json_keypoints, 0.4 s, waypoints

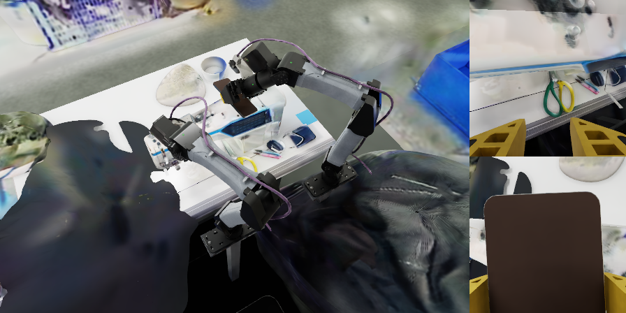R 319 32 302, 52 46 -72, 25 -89 -38, 79. L 227 196 245, 43 -46 -78, -20 -89 41, 31. Camera -317 379 1100, 46 -25 -85, -48 -88 0
{"right": {"points": [257.5, -22.5, 389.2, 306.8, 76.6, 321.4, 332.1, -11.7, 283.5]}, "left": {"points": [176.0, 250.9, 337.8, 222.2, 172.9, 255.2, 232.7, 218.3, 234.1]}}

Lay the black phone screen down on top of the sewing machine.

{"right": {"points": [282.0, -16.0, 387.1, 319.1, 54.1, 287.6, 350.8, -24.0, 280.3]}, "left": {"points": [144.8, 277.1, 313.0, 181.4, 206.6, 219.9, 202.7, 248.5, 209.0]}}
